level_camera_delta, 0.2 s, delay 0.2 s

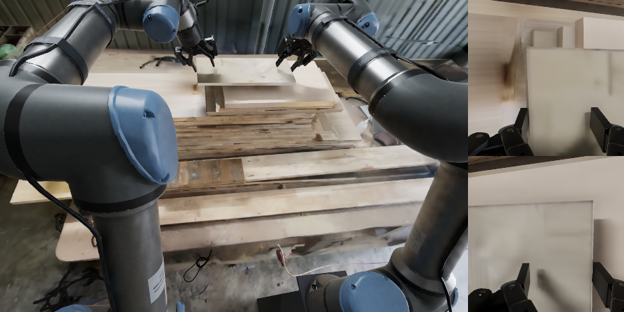R 236 482 752, -34 93 12, 94 33 12, 62. L -64 485 717, 31 93 20, 94 -33 10, 62. Camera 849, 7 82 57, 100 -9 0

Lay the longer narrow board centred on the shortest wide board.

R523499504500498501499 L532501503500500499499
